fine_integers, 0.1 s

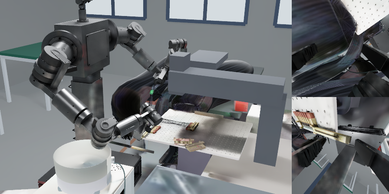R 324 -78 42, -28 52 -80, -8 -85 -53, 68. L 419 537 183, 0 0 -100, -69 -72 0, 96. Camera 933 -1679 899, -32 88 -34, 94 34 0
32449,-7845,4246,-25504,-79,3969,6802,41918,53674,18303,-29128,11660,51,9589

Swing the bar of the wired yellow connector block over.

32266,-7698,2930,-25486,-39,4116,6521,41918,53674,18303,-29128,11661,51,9587
